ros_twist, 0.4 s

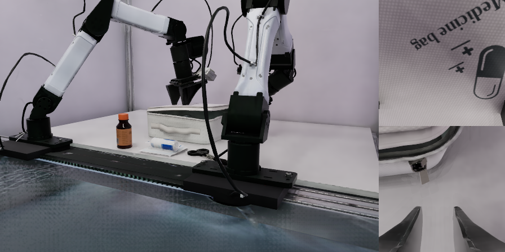R 435 -175 80, 23 81 -54, 97 -18 15, 19. L 359 38 107, 19 -14 -97, -60 -80 0, 85. Camera -570 -490 237, 87 46 -19, 47 -88 0

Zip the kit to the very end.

right_twist: {linear: {x: -0.026, y: -0.002, z: 0.015}, angular: {x: -0.10, y: 0.30, z: -0.93}}
right_gripper: {position: 0.020}
left_twist: {linear: {x: 0.000, y: -0.001, z: 0.000}, angular: {x: -0.01, y: 0.00, z: 0.00}}
left_gripper: {position: 0.086}
